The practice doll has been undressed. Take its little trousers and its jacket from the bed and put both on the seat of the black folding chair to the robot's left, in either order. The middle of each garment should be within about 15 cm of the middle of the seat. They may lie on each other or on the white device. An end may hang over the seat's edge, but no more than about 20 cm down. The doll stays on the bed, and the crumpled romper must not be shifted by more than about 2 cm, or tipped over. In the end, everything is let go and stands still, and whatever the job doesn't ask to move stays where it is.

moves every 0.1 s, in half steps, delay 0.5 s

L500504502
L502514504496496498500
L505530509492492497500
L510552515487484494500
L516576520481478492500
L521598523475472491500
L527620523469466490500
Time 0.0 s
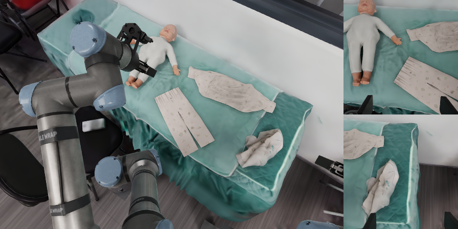C566 R623655269522589539587500450088 L473651361526587542584501445088

L534640520465460490500
L541656515463456492500
L545672507461450493500
L551684498460448495500
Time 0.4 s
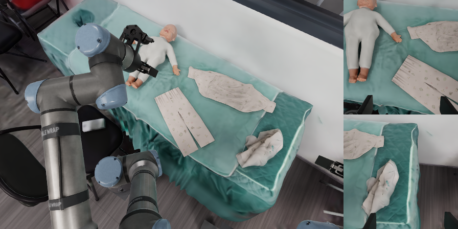C566 R623655269522589539587500450088 L474657363526588539587497450088

L554692486460444499500
L558696473462442502500
L557698458463442506500
L555694446465442508500
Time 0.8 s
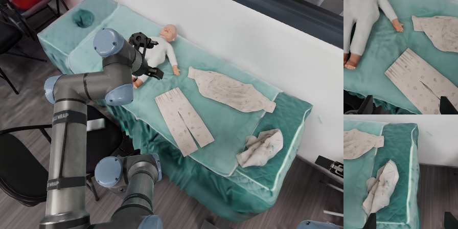C566 R623655269522589539587500450088 L478672365524592530593487466088

L550690435467444510500
L545680427470444513500
L537668422474448515500
L530654419478450518500
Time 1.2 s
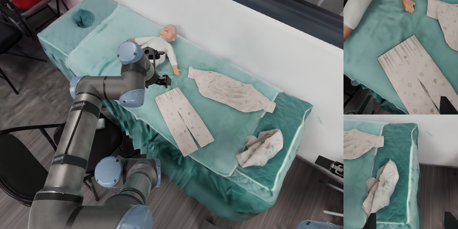C566 R623655269522589539587500450088 L484695365520596519598482490088

L524638418482456516500
L517620423486460516500
L512600431488466515500
L507578442492472513500
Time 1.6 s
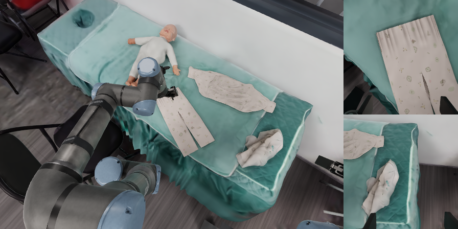C566 R623655269522589539587500450088 L490718358513599509598486516088

L505556458495480509500
L503536472497488506500
L502520484498494504500
L501512492
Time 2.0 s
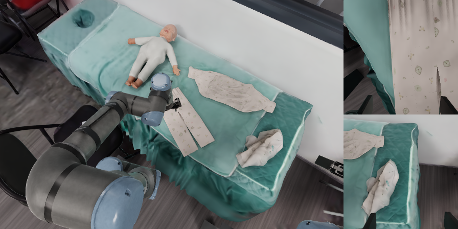C566 R623655269522589539587500450088 L493735348505600503594495535088

L500506496
hold
hold
hold
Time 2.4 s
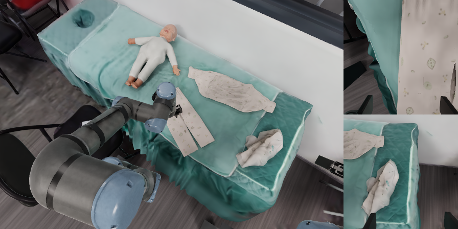C566 R623655269522589539587500450088 L494742343500600500590500544088

hold
hold
L498506498500500500460
L498510498500500500460
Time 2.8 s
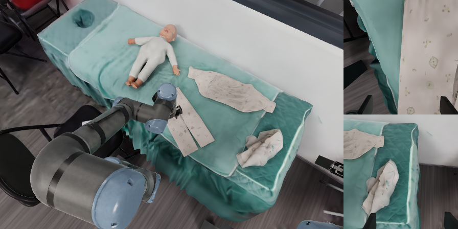C566 R623655269522589539587500450088 L494743342500600500590500544088

L496516496500498500460
L496518496
L496518496500498500467
L496516496500500500481
L496516498500500500493
L496514498500500498493
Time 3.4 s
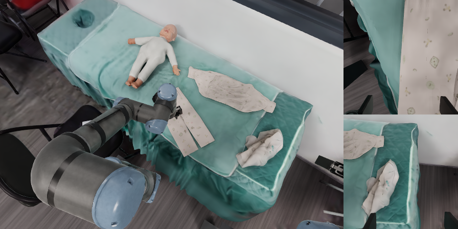C566 R623655269522589539587500450088 L494744342500600500590501544080

L496512498
L496512498
L498510498
L498510498
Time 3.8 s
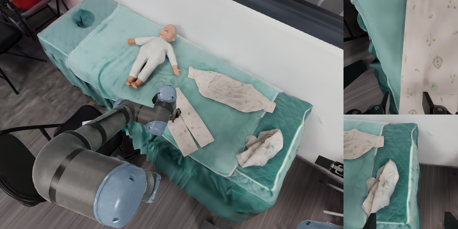C566 R623655269522589539587500450088 L494746341500600500589501545044

L498508500
L498508500
L498508500
L498508500
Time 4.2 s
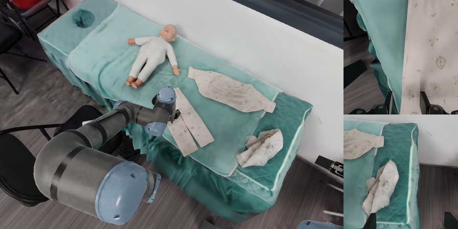C566 R623655269522589539587500450088 L493748341500600500589500545040

L498508498
L498508498
L498508498
L498508500
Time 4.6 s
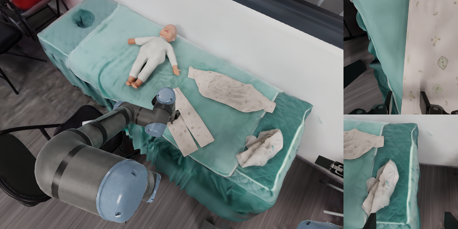C566 R623655269522589539587500450088 L493749340500600500589500545040

L498508500
L498506500
hold
hold
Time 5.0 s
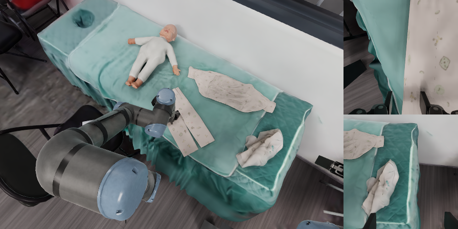C566 R623655269522589539587500450088 L493750340500600500589500545040

hold
hold
hold
L500498500500500500460
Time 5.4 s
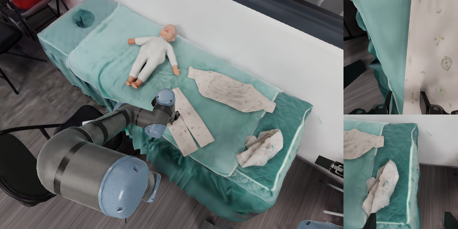C566 R623655269522589539587500450088 L493751340500600500589500545040

L500498500500500500460
L500498500500500500460
hold
L500500500500500502474
L500500500500500500489
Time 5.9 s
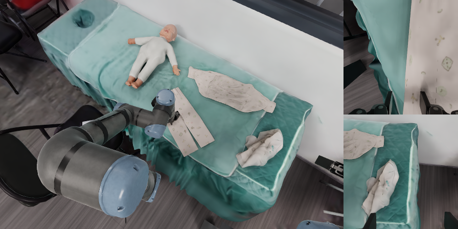C566 R623655269522589539587500450088 L493751340500600500589500545040

L502500502500500500491
L502500502502500500491
L502500500500500500491
hold
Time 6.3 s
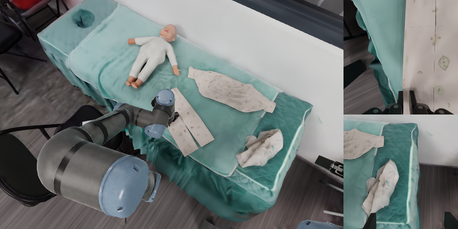C566 R623655269522589539587500450088 L493751340500600500589500545010

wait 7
L501494506
L503476525500496500491
L506446553502494500491
L509410582502490500491
L509368608502486500491
L508328624502484500491
L503290629500482500491
L496258622500480500491
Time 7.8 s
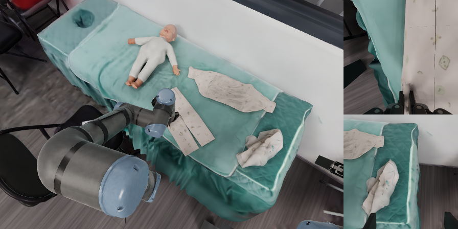C566 R623655269522589539587500450088 L493750341500600499589500545009

L493304590500484500491
L485288575500484500491
L479278558500484500491
L473260545500482500491
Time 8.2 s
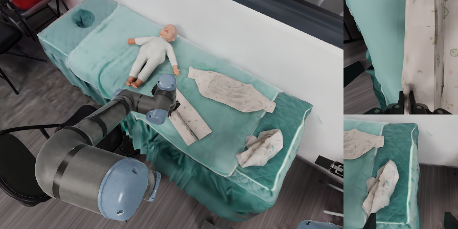C566 R623655269522589539587500450088 L495736352500600500587500549009

L468256529502482500491
L466270512502484500491
L470304498502486500491
L475352493500490500491
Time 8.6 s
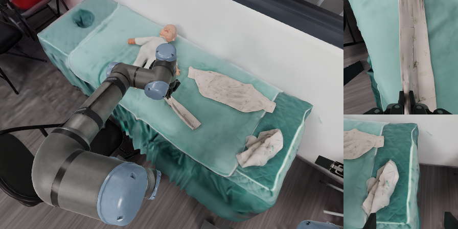C566 R623655269522589539587500450088 L494711365500600499583500555009

L483402492500492500491
L489442495
L494470497
L496484500
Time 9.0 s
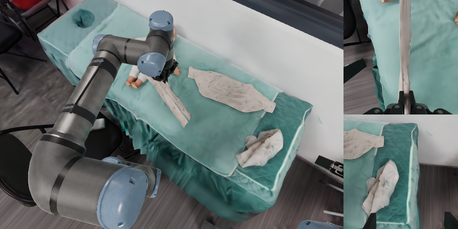C566 R623655269522589539587500450088 L491683369500600500579500561009

L498492500
L498496500
hold
hold
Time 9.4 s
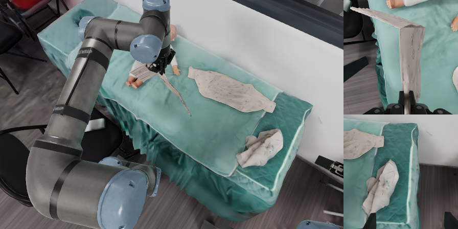C566 R623655269522589539587500450088 L489669368500600499577500564009

hold
hold
L493504505
L474508515
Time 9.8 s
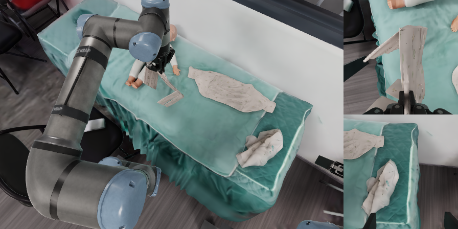C566 R623655269522589539587500450088 L488668368500600500577500564009

L442512529500498500491
L402518545
L359522556500494500491
L315528563500492500491
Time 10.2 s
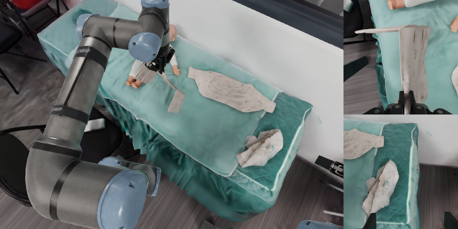C566 R623655269522589539587500450088 L488667368500600500576500564009

L273534562500490500491
L236538554500488500491
L288532536500492500491
L266534519500490500491
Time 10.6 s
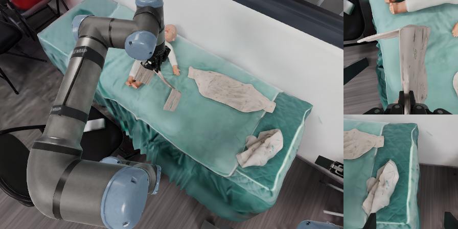C566 R623655269522589539587500450088 L482669371500600500576500565009

L246538498500490500491
L296530492500492500491
L268534473500490500491
L248538448500490500491
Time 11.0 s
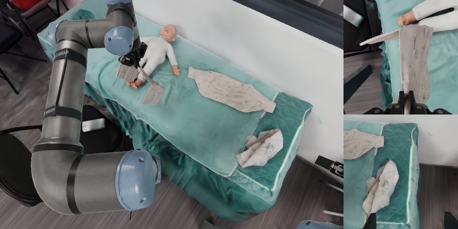C566 R623655269522589539587500450088 L457672379500600500573500568009

L296530452500492500491
L275534427500490500491
L266538400500490500491
L315530414500492500491
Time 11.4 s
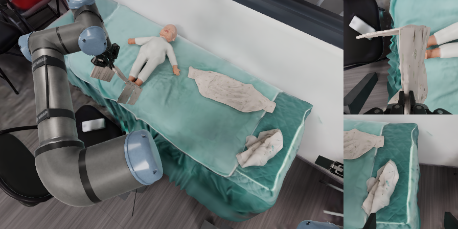C566 R623655269522589539587500450088 L430676381500600500571500571009

L305534391500492500491
L308534371500490500491
L306538350500490500491
L314538337498490500491
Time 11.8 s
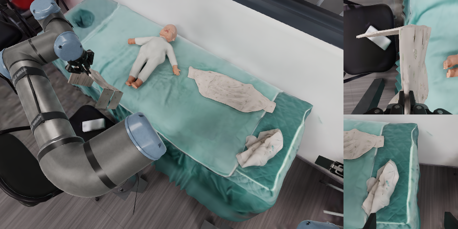C566 R623655269522589539587500450088 L403680375500600500568500574009

L334536335498490500491
L363532347498492500491
L395526369500494500491
L427518403
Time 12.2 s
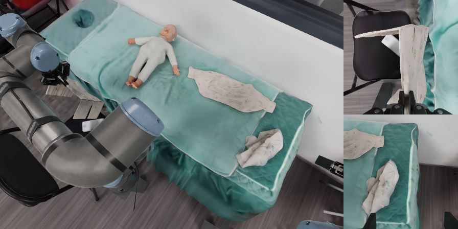C566 R623655269522589539587500450088 L378684362500600500565500576009

L455512436
L474508463
L488504480
L495502491
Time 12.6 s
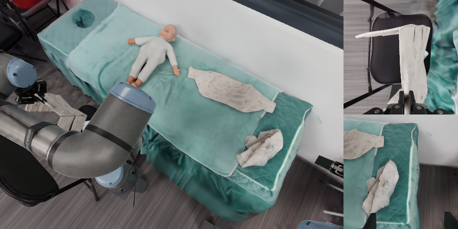C566 R623655269522589539587500450088 L357688344500600500561500579009

L498502496
hold
hold
hold
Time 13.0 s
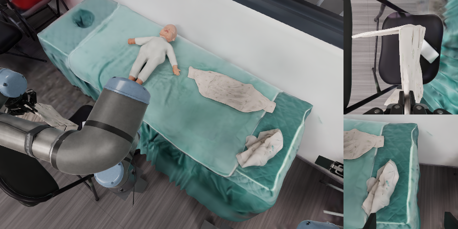C566 R623655269522589539587500450088 L351690334500600500560500580009

L494510501
L476538499
L450582496
L427632489500502500491
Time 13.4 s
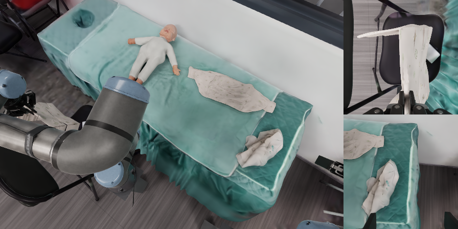C566 R623655269522589539587500450088 L350690333500600500560500580009

L412680480500504500491
L409720469500506500491
L416744458500508500491
L440694465500506500491
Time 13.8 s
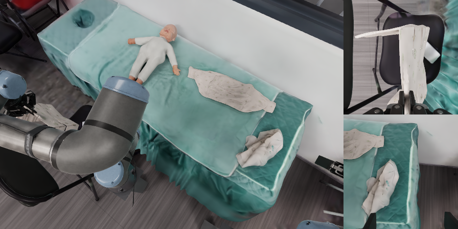C566 R623655269522589539587500450088 L349692333500600500561500580009

L457696459500506500491
L473688457498506500491
L485686454498506500491
L495668455
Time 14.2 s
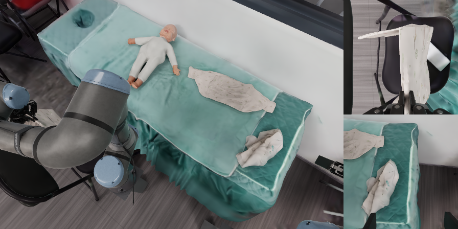C566 R623655269522589539587500450088 L339711331500600500562500579009

L500630464
L503586474
L504552484
L503528492
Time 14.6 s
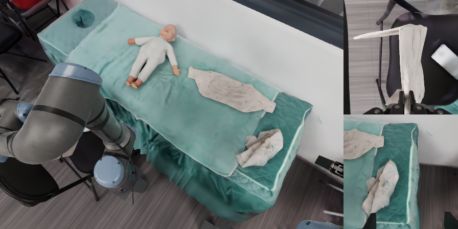C566 R623655269522589539587500450088 L333735327500600500564500577009

L502514496
L500508498
hold
hold
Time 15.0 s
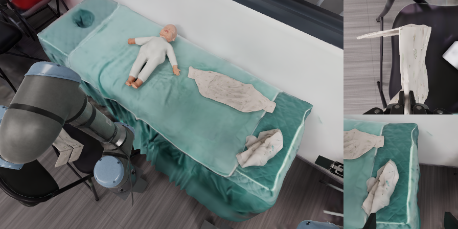C566 R623655269522589539587500450088 L332752322500600500565500576009

hold
hold
L521516531
L568556593
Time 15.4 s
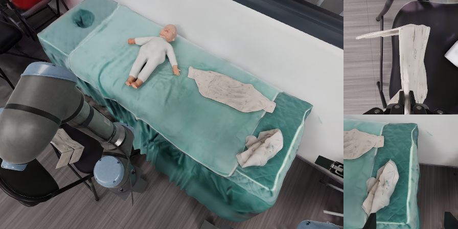C566 R623655269522589539587500450088 L332754321500600500565500576009

L623592649
L642602660
L620582627
L583554582
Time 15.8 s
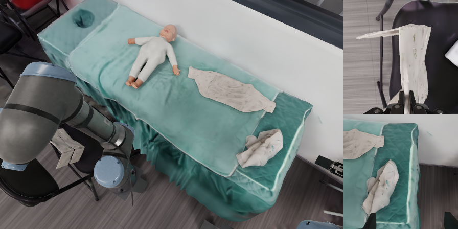C566 R623655269522589539587500450088 L332755321500600500565500576009

L549528544
L526514521
L513506512
L507502505
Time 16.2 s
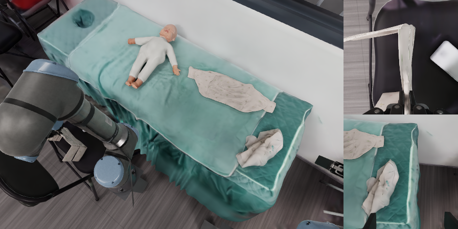C566 R623655269522589539587500450088 L343763335500600499565500576009

L504500502
hold
hold
hold
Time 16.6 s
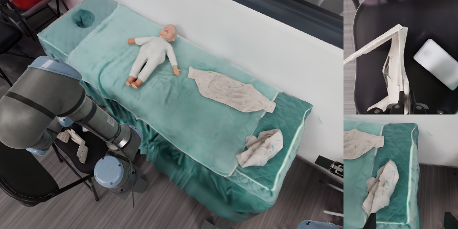C566 R623655269522589539587500450088 L351768342500600499565501576009

L505516513
L521558547
L550614586
L583664616
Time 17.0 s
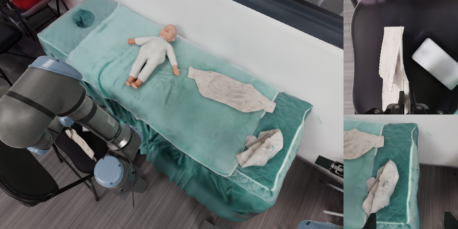C566 R623655269522589539587500450088 L352769343500600499565500576009

L606686623
L604668605
L582622572
L553576543
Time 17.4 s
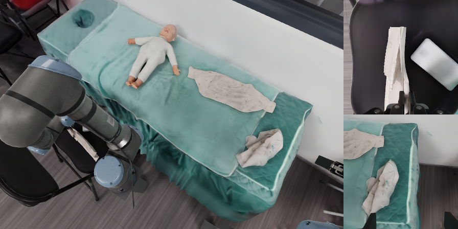C566 R623655269522589539587500450088 L352771345500600499565500576009

L530540522
L513520510
L505510505
L500504502
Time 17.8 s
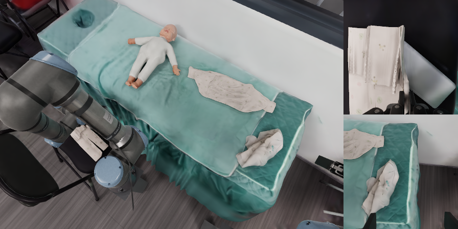C566 R623655269522589539587500450088 L363790358500600499565500576009

hold
hold
L496496500
L498496500
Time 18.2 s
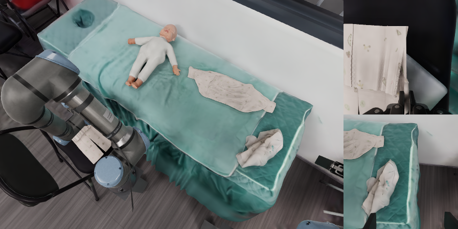C566 R623655269522589539587500450088 L368797362500600499565500576009

hold
hold
hold
hold
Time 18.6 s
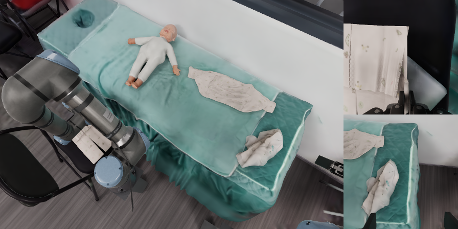C566 R623655269522589539587500450088 L368798363500600499565500576009

hold
hold
hold
L500502498500502500531
L500502498500502500531
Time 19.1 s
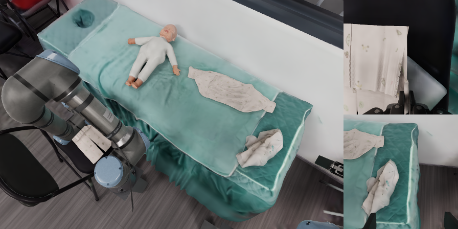C566 R623655269522589539587500450088 L368798363500600499565500576009

L500502498500502500531
L500502498500500500531
L502502500500500500520
L502502500500500500505
hold
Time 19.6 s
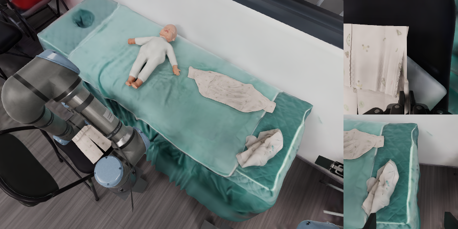C566 R623655269522589539587500450088 L368797363500600500565500576009

hold
hold
hold
hold
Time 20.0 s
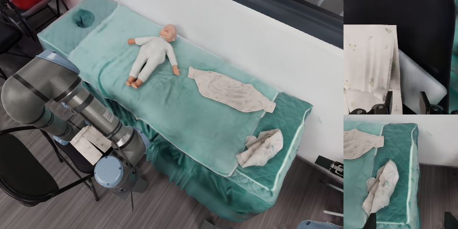C566 R623655269522589539587500450088 L368798362500600500566500575040

hold
hold
hold
hold
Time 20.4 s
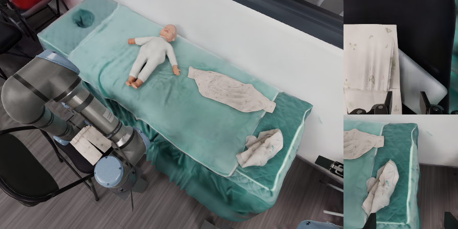C566 R623655269522589539587500450088 L368798362500600500566500575040

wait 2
L498494500
L494476503
L487446509
L480410514500498500500
L478372516
L480336516500496500500
L487302511
L498274502502494500500
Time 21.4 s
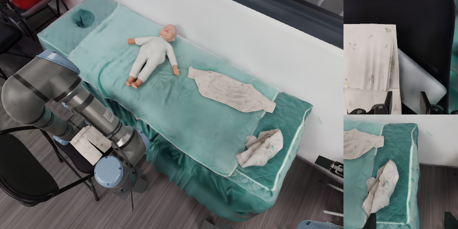C566 R623655269522589539587500450088 L368797363500600500566500575040

L515252490
L535238476502494500500
L533296476
L549294463
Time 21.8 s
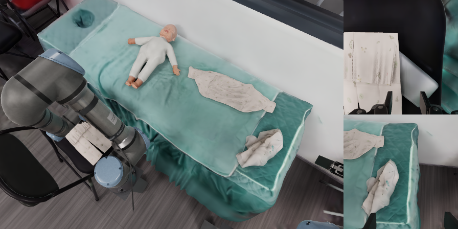C566 R623655269522589539587500450088 L366784364500600499565500576040

L564296451500496500500
L584286437
L601286425500494500500
L612298419
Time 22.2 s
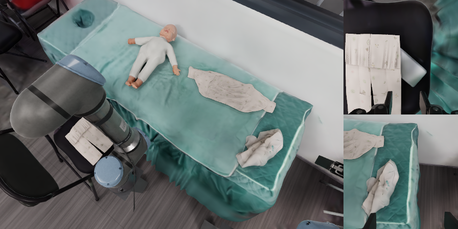C566 R623655269522589539587500450088 L367755364500600500564500577040

L615322415
L610350420
L595382431500496500500
L573416446
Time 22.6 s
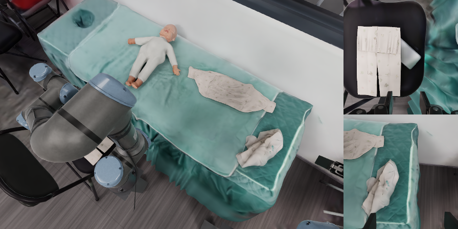C566 R623655269522589539587500450088 L374731359500600500562500578040

L548448465
L529470479
L515484490
L507492495
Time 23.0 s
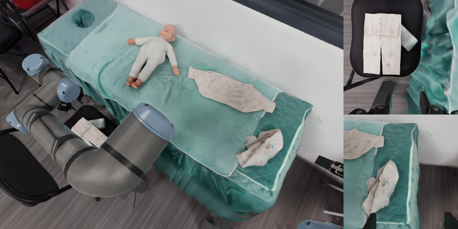C566 R623655269522589539587500450088 L387709349500600500561500579040

L502496498
hold
hold
hold
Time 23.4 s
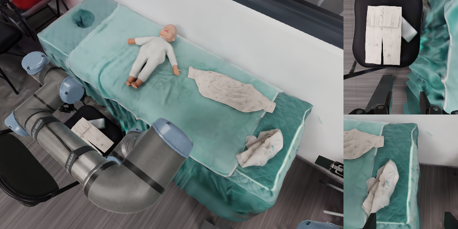C566 R623655269522589539587500450088 L394701344500600500560500580040

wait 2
L502500504
L504498515
L510496533
L520496557500498500500
L533494580
L548496604500496500500
L567496629500494500500
